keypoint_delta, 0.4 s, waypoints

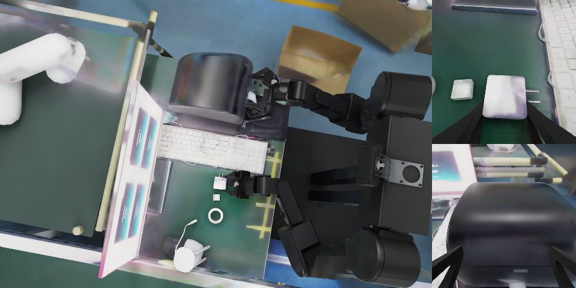R 119 1057 343, -91 38 17, 19 2 98, 99. L 42 1244 35, -82 58 6, 7 0 100, 45. Camera 1260, 1 99 15, 100 -1 0

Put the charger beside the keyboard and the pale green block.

R500500500508501542492499458 L500500499502500518498501485
